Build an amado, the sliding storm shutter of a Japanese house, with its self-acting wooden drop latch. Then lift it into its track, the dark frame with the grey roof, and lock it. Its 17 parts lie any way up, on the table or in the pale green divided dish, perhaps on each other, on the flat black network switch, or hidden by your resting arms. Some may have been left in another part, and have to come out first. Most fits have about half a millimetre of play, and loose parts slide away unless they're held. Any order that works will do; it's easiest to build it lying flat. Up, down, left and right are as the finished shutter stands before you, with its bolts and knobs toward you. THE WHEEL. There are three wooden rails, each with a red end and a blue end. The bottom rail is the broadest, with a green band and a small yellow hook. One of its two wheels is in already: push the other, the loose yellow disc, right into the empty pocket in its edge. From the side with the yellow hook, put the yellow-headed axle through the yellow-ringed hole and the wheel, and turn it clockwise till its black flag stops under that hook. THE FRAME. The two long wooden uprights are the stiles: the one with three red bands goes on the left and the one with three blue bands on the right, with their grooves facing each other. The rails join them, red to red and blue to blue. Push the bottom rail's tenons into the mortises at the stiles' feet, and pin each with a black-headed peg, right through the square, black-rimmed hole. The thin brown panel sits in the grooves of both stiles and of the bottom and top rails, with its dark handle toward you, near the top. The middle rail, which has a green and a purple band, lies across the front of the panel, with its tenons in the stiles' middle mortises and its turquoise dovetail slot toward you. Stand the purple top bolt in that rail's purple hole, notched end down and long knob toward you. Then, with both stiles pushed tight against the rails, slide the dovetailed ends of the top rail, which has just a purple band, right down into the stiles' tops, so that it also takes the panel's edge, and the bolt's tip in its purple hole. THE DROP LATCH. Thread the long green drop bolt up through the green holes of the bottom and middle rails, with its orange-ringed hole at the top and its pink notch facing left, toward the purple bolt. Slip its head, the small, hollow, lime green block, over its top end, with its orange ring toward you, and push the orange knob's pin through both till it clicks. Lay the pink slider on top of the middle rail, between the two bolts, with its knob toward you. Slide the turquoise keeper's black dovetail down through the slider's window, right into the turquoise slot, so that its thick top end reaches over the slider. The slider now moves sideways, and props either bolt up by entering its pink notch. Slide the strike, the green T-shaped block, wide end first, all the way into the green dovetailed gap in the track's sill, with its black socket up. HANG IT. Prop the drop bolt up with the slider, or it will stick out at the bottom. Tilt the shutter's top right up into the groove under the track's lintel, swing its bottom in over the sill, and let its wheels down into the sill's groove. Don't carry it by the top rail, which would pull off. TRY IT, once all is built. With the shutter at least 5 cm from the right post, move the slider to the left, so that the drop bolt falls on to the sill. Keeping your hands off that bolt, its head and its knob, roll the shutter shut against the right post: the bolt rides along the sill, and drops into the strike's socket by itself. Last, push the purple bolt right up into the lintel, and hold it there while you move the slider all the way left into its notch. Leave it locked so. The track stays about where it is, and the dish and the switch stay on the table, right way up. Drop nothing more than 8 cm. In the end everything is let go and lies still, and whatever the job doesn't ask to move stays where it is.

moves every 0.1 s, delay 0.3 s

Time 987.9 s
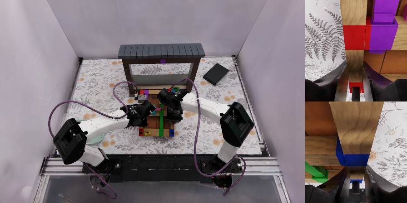C559 R520723351500597524600501497020 L477723352501583556600500498020

R496463562542499504490 L506460558540497498490
R495461559539499504490 L506458555537497498490
R496460554536499504490 L507459550534498498490
R497463543529499503490 L508462540527498497490
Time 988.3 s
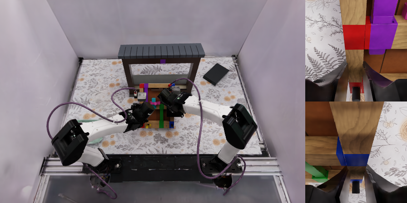C559 R520721364500586552600501499020 L477722364502562579600500498020

R496464536526499503490 L509464534524499497490
R497464532524499503490 L510464530521499497490
R498465531523499502490 L510466529520499497490
R499466529521499502490 L510467527519500496490
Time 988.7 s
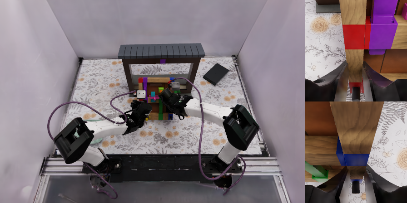C559 R519720372498575566600502500020 L477719372500547588600501499020

R498466527520499502490 L510468525518500496490
R498466526520499502490 L509468523518500496490
R499467525520500503490 L510469522517500497490
R499469523518500503490 L510470521516501497490
